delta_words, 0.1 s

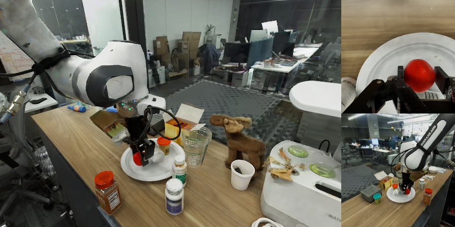R -103 374 430, 1 100 0, -68 1 73, 43. Camera 423, -1 45 89, 100 2 0

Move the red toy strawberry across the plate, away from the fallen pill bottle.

R left 1 down 15 away 1 tipaway 0 close 40
